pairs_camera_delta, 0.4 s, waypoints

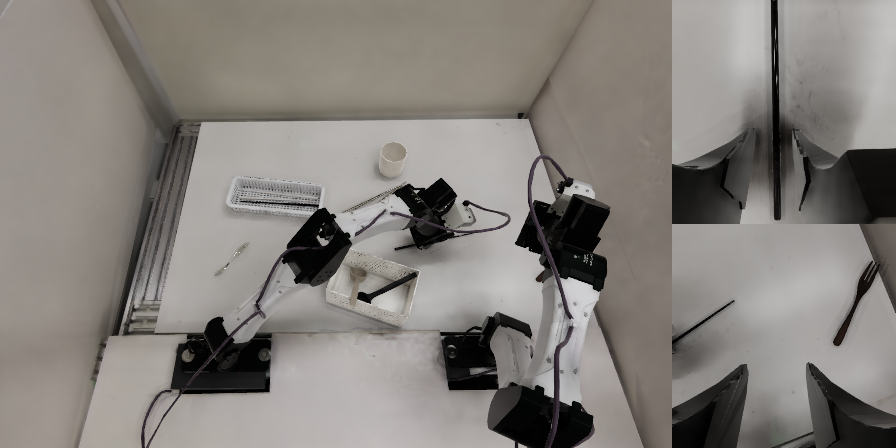R 433 25 833, 26 -28 92, 93 31 -17, 44. L 246 43 1045, 49 31 81, 22 86 -46, 32. Camera 951, 0 -49 -87

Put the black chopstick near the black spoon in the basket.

R: position x=+0 y=+0 z=+0 rotation rx=-0.1 ry=+0.0 rz=+0.0 grip=+1 | L: position x=-1 y=+8 z=+9 rotation rx=-0.1 ry=+0.1 rz=-0.1 grip=-1
